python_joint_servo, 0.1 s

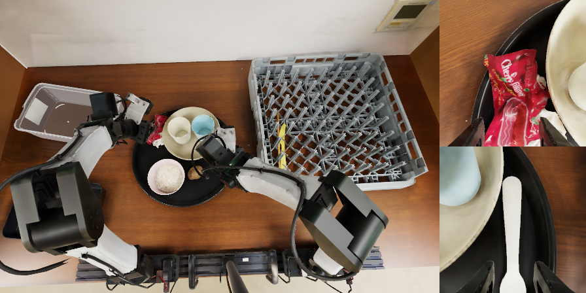R joints 46 107 61 -18 24 38, 336 0 62, 57 1 -82, 4 -100 2, 31. L joints 10 108 66 -21 22 32, 434 256 80, 48 -32 -82, -47 -88 6, 41. Camera 69 27 794, 37 -1 -93, -4 -100 0
right.servo_j([0.795, 1.873, 1.068, -0.321, 0.419, 0.657])
right.gripper.move(0.031)
left.servo_j([0.179, 1.883, 1.152, -0.364, 0.388, 0.551])
left.gripper.move(0.041)

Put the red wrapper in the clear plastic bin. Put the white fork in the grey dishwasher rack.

right.servo_j([0.798, 1.874, 1.067, -0.320, 0.423, 0.661])
right.gripper.move(0.032)
left.servo_j([0.179, 1.883, 1.152, -0.362, 0.388, 0.551])
left.gripper.move(0.040)
